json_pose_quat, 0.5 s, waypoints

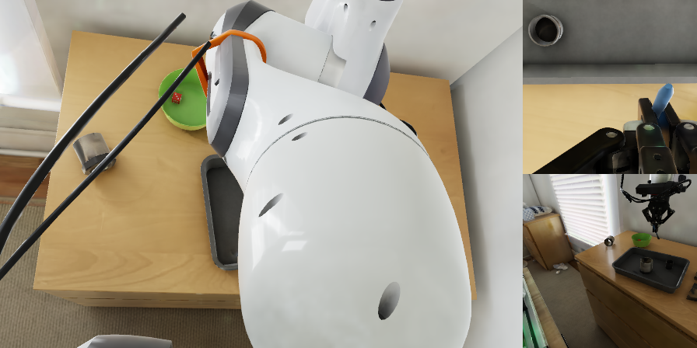R 605 -179 155, -7 -1 -100, -20 98 1, 7. Camera 287 4 850, 32 -20 -93, 4 -97 23
{"arm": {"position": [0.605, -0.179, 0.155], "rotation": [0.034, 0.103, -0.994, 0.000], "gripper": 0.007}}

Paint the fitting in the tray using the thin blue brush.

{"arm": {"position": [0.593, -0.212, 0.169], "rotation": [0.129, 0.101, -0.986, 0.010], "gripper": 0.000}}
